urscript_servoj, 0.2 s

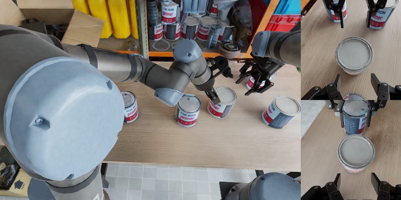R joints -93 -97 -114 -72 117 -117, 430 -335 135, -17 47 -87, 94 34 0, 66. L joints -123 -104 -117 -25 73 33, 385 -204 136, 17 -47 -87, -94 -34 0, 65. Camera -109 4 754, 60 6 -80, 6 -100 -3
servoj([-1.6240, -1.6885, -1.9929, -1.2541, 2.0456, -2.0353]) # right
rq_move(64) # right
servoj([-2.1446, -1.8161, -2.0347, -0.4346, 1.2685, 0.5734]) # left
rq_move(66) # left

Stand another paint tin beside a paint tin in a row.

servoj([-1.6118, -1.7133, -2.0254, -1.1917, 2.0485, -2.0218]) # right
rq_move(63) # right
servoj([-2.1441, -1.8525, -2.0494, -0.3837, 1.2682, 0.5736]) # left
rq_move(64) # left
